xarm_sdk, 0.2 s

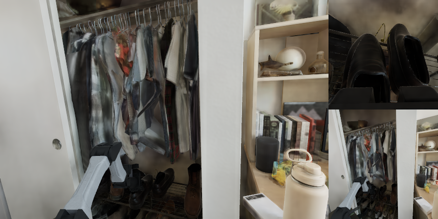R 504 237 -176, 83 12 -54, 32 -90 30, 6. Camera -111 -440 492, 79 59 -18, 59 -80 -6
arm.set_servo_cartesian([503.9, 237.1, -176.3, 151.1, -52.0, 42.9])
arm.set_gripper_position(75)

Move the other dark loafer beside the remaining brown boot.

arm.set_servo_cartesian([507.0, 236.9, -133.0, 150.0, -53.2, 43.0])
arm.set_gripper_position(0)
